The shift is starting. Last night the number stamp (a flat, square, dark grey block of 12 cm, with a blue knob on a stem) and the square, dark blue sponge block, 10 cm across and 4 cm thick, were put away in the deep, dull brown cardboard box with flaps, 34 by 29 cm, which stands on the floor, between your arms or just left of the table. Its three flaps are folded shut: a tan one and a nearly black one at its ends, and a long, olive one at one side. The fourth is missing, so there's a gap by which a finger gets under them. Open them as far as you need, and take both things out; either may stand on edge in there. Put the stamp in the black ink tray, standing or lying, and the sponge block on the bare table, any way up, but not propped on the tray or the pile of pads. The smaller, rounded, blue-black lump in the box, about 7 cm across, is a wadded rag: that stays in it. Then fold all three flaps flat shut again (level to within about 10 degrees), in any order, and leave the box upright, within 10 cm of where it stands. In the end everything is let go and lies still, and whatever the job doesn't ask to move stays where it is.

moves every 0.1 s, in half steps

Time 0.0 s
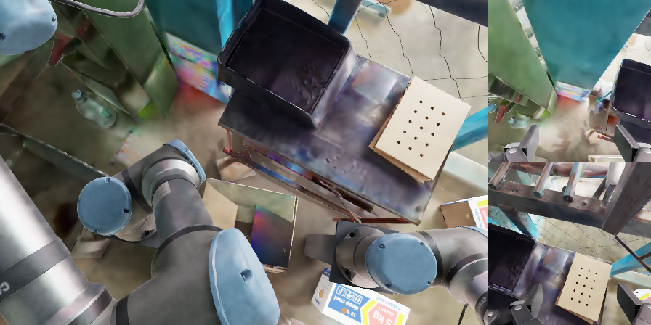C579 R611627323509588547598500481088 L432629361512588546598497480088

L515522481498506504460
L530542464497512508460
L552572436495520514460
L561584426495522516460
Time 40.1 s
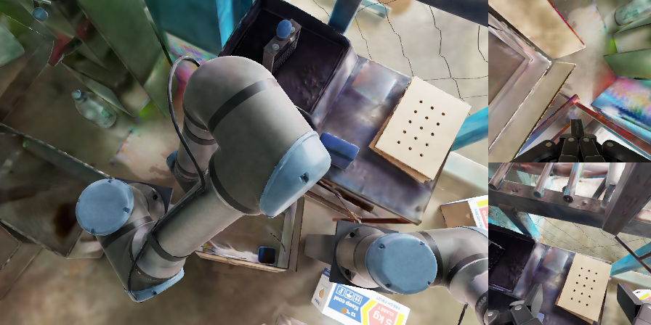C579 R611627323509588547598500481088 L489768301477590538459456580000

hold
hold
hold
hold
L501526510
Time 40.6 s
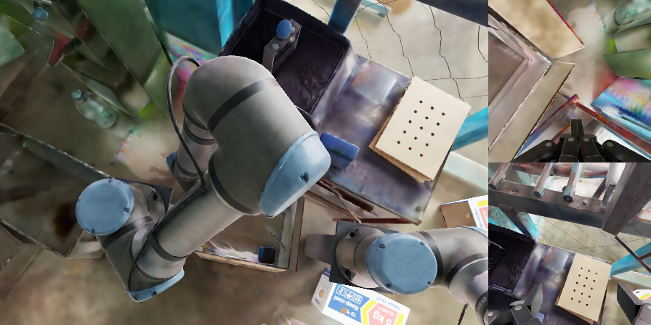C579 R611627323509588547598500481088 L489768301477590538459456580000

L503552518
L506576522
L505580518
L497558482
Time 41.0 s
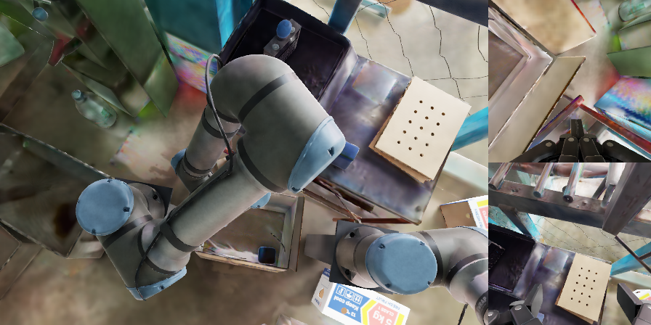C579 R611627323509588547598500481088 L489780304476590538459456580000

L490534447
L488518409496502504500
L491524396493506509500
L496538388487510515500
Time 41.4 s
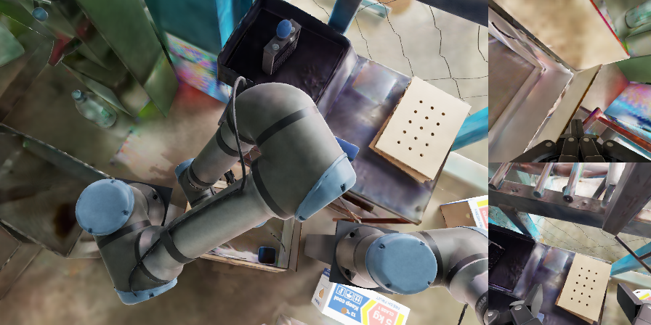C579 R611627323509588547598500481088 L487785288474590535463457582000

L505548391487512515500
L509568405485512517500
L510580415485512515500
L508594437485510513500
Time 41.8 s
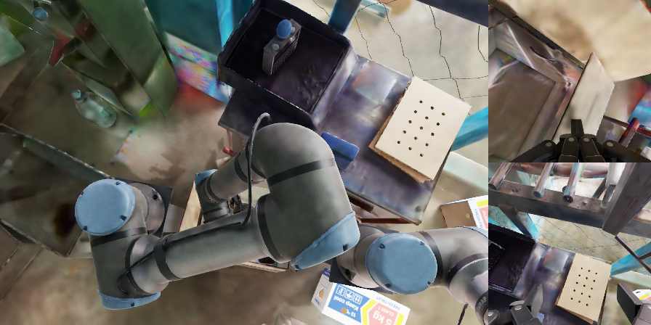C579 R611627323509588547598500481088 L488795273468590530472461588000

L507596449489508511500
L504580474492504507500
L503562484
L481508485502508502500
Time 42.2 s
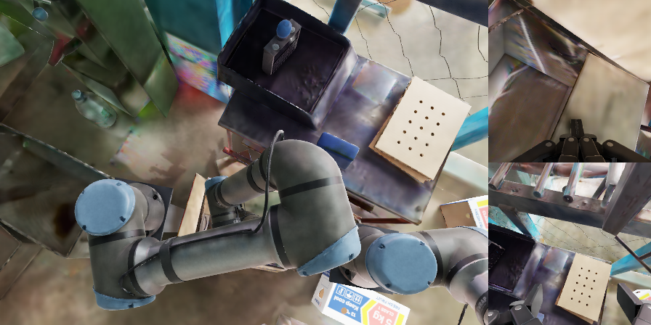C579 R611627323509588547598500481088 L489811266464590526477464591000

L462470479508514503500
L433422465515522507500
L425406457517524507500
L414394450519526507500
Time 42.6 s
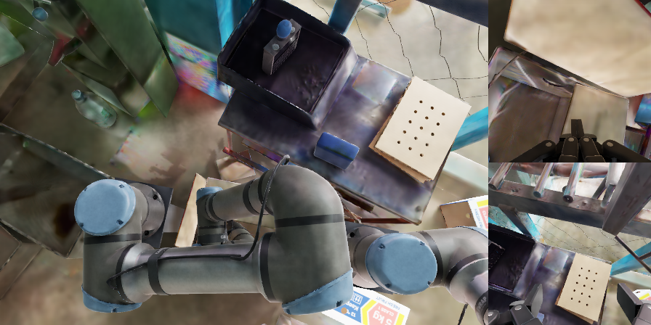C579 R611627323509588547598500481088 L479800261464586536489457590000

L412394452518528505500
L406398452518528505500
L403402453518530505500
L397414453516530505500
